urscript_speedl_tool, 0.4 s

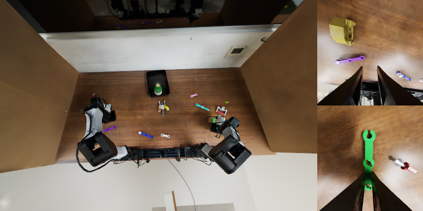R 423 892 160, 9 96 26, 96 -1 -30, 13. L -345 798 202, 1 100 1, 95 -1 30, 31. Camera 910, -1 93 37, 100 1 0

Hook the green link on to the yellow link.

speedl(in_tool([0.016, -0.001, -0.066, 0.00, -0.01, 0.01]), a=5) # right
rq_move(255) # right
speedl(in_tool([0.014, 0.069, 0.003, -0.08, 0.06, 0.35]), a=5) # left
rq_move(173) # left
